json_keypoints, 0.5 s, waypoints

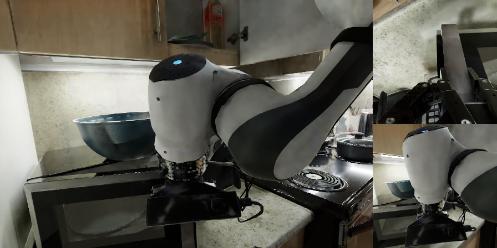R 485 268 193, 40 -26 -88, 54 84 -1, 31. Camera 163 485 455, 80 -58 -15, -59 -81 -5
{"arm": {"points": [437.1, 299.9, 298.1, 471.5, 246.5, 193.1, 499.0, 289.9, 192.6]}}

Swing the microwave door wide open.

{"arm": {"points": [389.5, 360.4, 305.5, 416.7, 320.7, 195.1, 430.5, 335.2, 195.2]}}
